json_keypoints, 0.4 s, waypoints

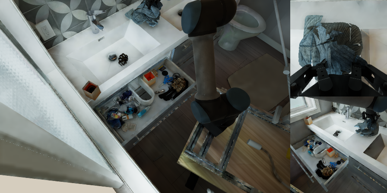R 819 -200 128, 25 1 -97, 0 -100 -1, 44. Camera 4 596 983, 33 -31 -89, -65 -76 2
{"arm": {"points": [789.7, -201.5, 244.3, 819.1, -168.1, 128.3, 819.2, -232.5, 127.7]}}

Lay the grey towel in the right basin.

{"arm": {"points": [768.1, -265.6, 340.3, 798.9, -253.0, 224.4, 798.9, -277.1, 224.3]}}
